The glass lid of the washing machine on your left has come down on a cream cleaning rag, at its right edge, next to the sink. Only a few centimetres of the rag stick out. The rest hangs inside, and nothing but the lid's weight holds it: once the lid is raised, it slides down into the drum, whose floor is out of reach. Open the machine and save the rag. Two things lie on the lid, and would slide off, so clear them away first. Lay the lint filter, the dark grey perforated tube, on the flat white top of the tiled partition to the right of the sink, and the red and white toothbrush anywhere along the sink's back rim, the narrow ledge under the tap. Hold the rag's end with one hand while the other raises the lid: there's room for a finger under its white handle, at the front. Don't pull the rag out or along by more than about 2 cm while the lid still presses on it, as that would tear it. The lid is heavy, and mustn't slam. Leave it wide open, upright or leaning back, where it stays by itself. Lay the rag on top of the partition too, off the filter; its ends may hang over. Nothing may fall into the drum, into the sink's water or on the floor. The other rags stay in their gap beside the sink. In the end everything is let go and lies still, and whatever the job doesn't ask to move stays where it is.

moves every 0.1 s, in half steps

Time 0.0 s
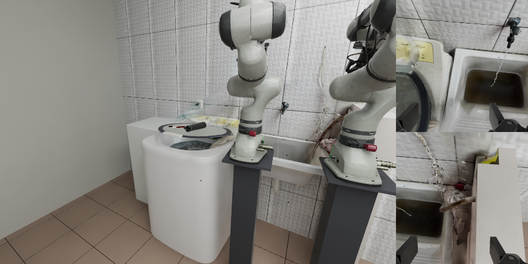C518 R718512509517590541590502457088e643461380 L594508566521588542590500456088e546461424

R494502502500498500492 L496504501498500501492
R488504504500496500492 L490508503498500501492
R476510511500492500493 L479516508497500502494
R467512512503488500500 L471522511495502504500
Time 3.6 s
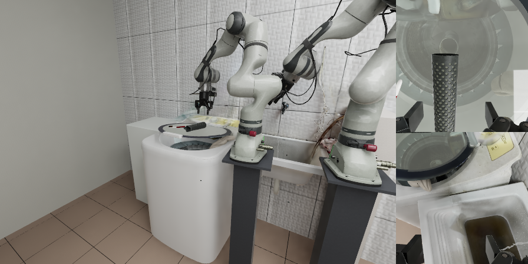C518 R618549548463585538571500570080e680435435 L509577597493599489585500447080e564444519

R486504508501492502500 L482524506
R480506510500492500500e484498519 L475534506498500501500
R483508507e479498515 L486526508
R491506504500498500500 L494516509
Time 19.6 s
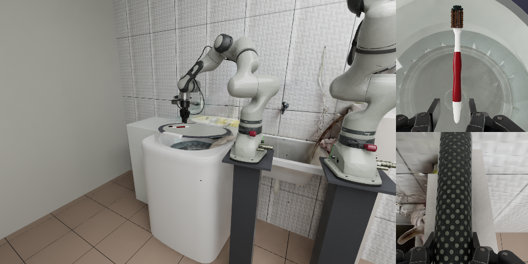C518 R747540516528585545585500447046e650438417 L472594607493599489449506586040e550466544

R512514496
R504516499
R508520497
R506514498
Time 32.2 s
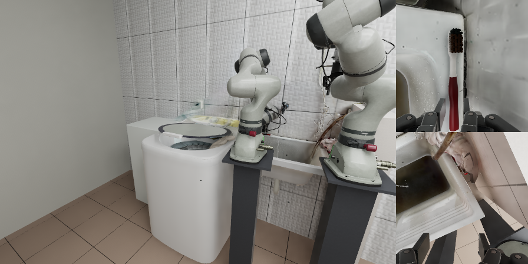C518 R688532506500600500554500416064e615458411 L644623623528585545546447571026e585484555

L492476486
L488466484
L474454475497498502500e493440470
L466448468495498504500e494430462
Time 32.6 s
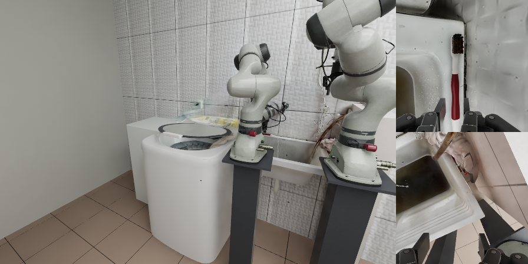C518 R688532506500600500554500416064e615458411 L640616620527585544546448572026e583476551

L469456468494500502500
L463464470492500503500
L453470470491500504500
L449464468490500507500
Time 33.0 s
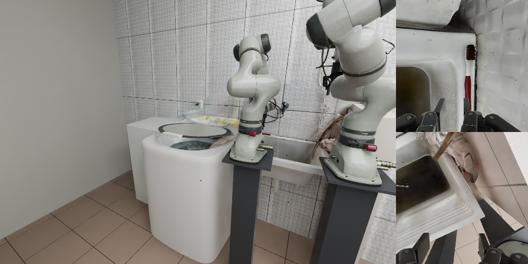C518 R688532506500600500554500416064e615458411 L632608613525588539547453575026e580464543

L452460466490500507500
L449466465490500507500
L448468466490500507500
L446468468489500506500
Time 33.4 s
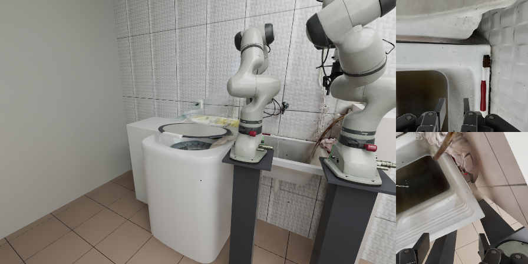C518 R688532506500600500554500416064e615458411 L621600606520592533549461578026e580453532

L449466468489500506500
L453470470492500506500
L450476472494500505500
L448480474495500504500
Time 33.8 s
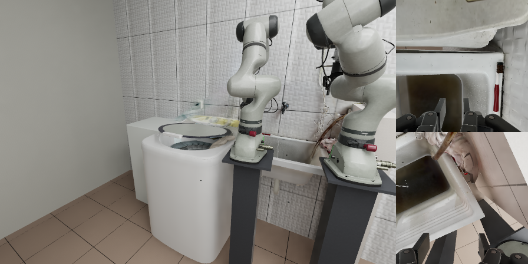C518 R688532506500600500554500416064e615458411 L612595601518594528550467580026e579446522

L436486478497500502518
Re492506506 L435488479498500501518
Re492506506 L436492480502500499514
L436492480502500499505
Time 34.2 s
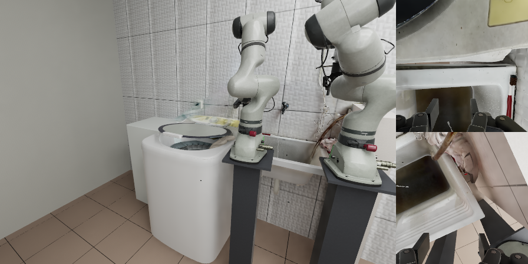C518 R688532506500600499554499416064e615458412 L596593595516595527551469580044e573442516

R494500502 L436492480
R488504504500502503500 L439492481
R476512511499506506500 L441492481
R466520515497510510500 L443494483e477492479
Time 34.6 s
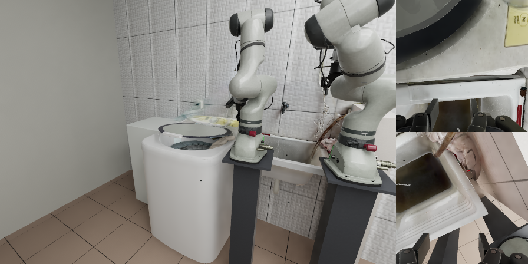C518 R686533507498600499552500415064e615459413 L584592592516595527550468580044e568440512

R453526524497512512500 L443494483503500498500e480492480
R447530529496514515500 L434494481
R443530530496516515500 L437492482
R443532530496516515500 L441490484
